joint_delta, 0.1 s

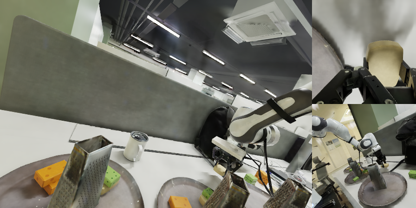R joints 2 45 -14 -101 4 148 64, 656 -152 54, 3 -15 -99, 97 24 0, 50. Camera 312 513 346, 88 -45 -16, -37 -86 36

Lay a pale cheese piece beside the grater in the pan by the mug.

R500501499505500497503460
